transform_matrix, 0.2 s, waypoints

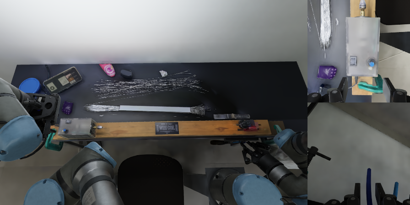R 187 -457 -71, 72 23 -65, -46 87 -20, 25. L 237 342 189, 1 1 -100, -100 0 -1, 54. Camera 75 -2 775, 37 -2 -93, -2 -100 1
right matrix: -0.519 -0.460 0.720 0.187 -0.443 0.865 0.233 -0.457 -0.731 -0.198 -0.653 -0.071; gripper: 0.025
left matrix: -0.001 -1.000 0.007 0.237 -1.000 0.001 0.005 0.342 -0.005 -0.007 -1.000 0.189; gripper: 0.054

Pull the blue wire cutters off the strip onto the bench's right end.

right matrix: -0.521 -0.460 0.719 0.188 -0.441 0.866 0.235 -0.455 -0.731 -0.195 -0.654 -0.074; gripper: 0.024
left matrix: 0.000 -1.000 0.007 0.237 -1.000 0.000 0.005 0.342 -0.005 -0.007 -1.000 0.189
